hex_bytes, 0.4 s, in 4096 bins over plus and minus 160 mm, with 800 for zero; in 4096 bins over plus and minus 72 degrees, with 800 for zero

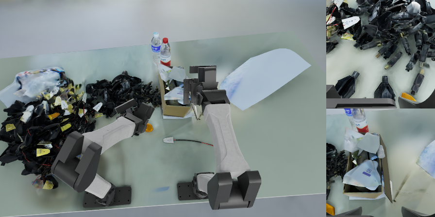R 132 628 442, -4 70 72, 100 2 4, 74. L -168 797 396, -43 70 57, 82 4 57, 61. Camera 844, -1 85 53, 100 2 0

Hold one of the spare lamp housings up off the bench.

8008008008008008000177D77F788B7FB7FC8062CE
